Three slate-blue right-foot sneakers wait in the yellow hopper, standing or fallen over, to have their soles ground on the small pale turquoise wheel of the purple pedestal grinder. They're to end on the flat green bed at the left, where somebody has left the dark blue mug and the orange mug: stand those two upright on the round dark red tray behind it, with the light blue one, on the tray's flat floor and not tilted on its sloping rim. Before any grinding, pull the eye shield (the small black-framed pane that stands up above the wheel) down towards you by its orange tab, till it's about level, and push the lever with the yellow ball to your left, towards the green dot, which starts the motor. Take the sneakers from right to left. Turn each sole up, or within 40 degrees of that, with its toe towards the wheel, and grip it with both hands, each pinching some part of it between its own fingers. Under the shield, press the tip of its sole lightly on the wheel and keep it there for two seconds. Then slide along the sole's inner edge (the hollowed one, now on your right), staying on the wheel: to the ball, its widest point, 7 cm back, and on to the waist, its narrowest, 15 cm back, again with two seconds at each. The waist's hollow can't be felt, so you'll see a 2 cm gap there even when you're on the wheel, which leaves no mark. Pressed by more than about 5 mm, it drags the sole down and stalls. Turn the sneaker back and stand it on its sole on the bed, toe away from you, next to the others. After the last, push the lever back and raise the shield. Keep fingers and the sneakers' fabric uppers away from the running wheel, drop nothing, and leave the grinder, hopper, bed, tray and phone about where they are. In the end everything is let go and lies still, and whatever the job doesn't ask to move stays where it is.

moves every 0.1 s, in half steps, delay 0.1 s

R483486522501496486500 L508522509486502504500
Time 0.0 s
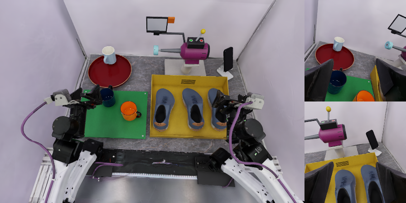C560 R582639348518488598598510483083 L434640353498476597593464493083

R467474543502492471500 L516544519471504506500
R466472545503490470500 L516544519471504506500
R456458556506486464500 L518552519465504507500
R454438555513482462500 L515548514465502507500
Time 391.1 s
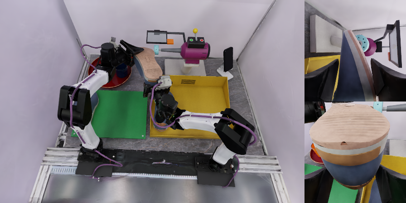C560 R502668382472494596595514528073 L486660422562515577525403498063

R506498503 L504528502492500502490
R505496501 L502524503495498503490
R504496502 L503520501495498503490
R503494501 L503518501
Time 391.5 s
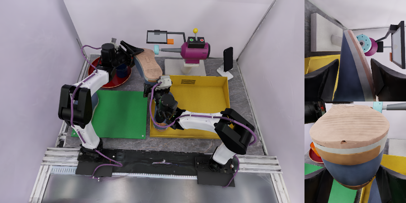C560 R502669382473494596595514528073 L487662422563516576525403500062

R503494501 L503514501
R503494501 L503512501
R503494501 L503510501
R503494501 L503508501
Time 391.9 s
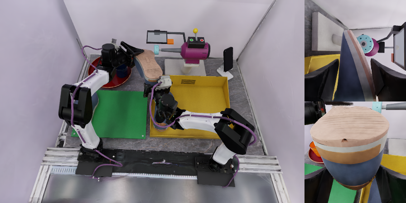C560 R502669382473495596595514527073 L487663422563518576525403502062

R502494499 L503506501
R500494500
R500494500
R500494500
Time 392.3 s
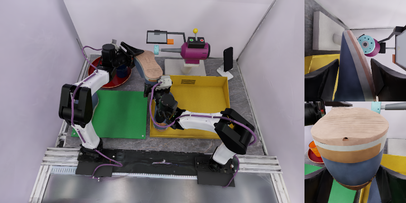C560 R503669383474495596595514527073 L487664422563519576525403504062

R499494498
R499494498
R497494499 L502496499
R496496498 L502494499
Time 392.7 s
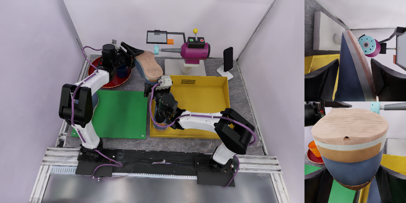C560 R503669383474495597596514526073 L487664422562520576525403504063

R496494498 L502494499
R496496498 L503494498
R495496499 L500494500
R493496500 L497494499
